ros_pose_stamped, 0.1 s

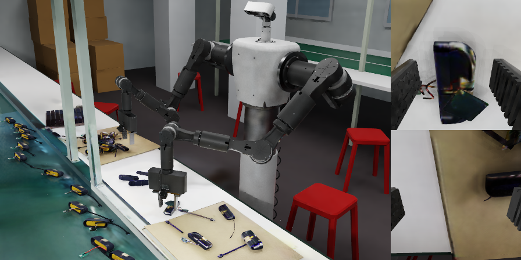R 488 -442 88, 1 -1 -100, -2 -100 0, 80. L 613 160 39, 0 0 -100, 61 -79 0, 55. Camera 1337 1414 872, -53 -78 -34, -83 56 0
right_pose: {position: {x: 0.4884, y: -0.4416, z: 0.0883}, orientation: {x: 1.000, y: -0.011, z: 0.007, w: 0.002}}
right_gripper: {position: 0.0799}
left_pose: {position: {x: 0.6131, y: 0.1598, z: 0.0387}, orientation: {x: 0.947, y: 0.321, z: 0.000, w: 0.001}}
left_gripper: {position: 0.0547}

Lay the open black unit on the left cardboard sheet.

right_pose: {position: {x: 0.4884, y: -0.4439, z: 0.0882}, orientation: {x: 1.000, y: -0.011, z: 0.007, w: 0.002}}
left_pose: {position: {x: 0.6110, y: 0.1574, z: 0.0371}, orientation: {x: 0.947, y: 0.321, z: 0.000, w: 0.002}}
left_gripper: {position: 0.0544}
